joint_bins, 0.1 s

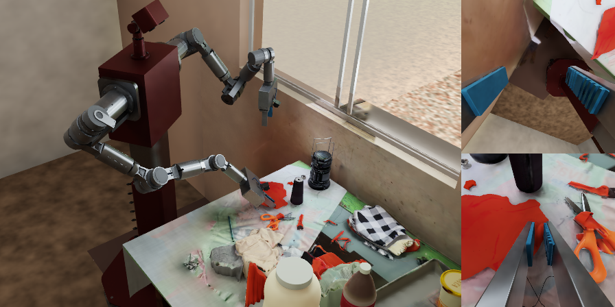R joints 135 -111 10 41 7 -44 -124, 495 42 24, 61 31 -73, 46 -89 0, 12. L joints -121 -77 110 -117 -33 138 -39, 367 389 192, 1 -1 -100, 2 -100 1, 74. Camera 881 -1473 1324, -28 77 -56, 94 34 0

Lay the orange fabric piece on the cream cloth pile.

129 129 130 134 129 123 126 10 128 128 128 128 128 128 128 255
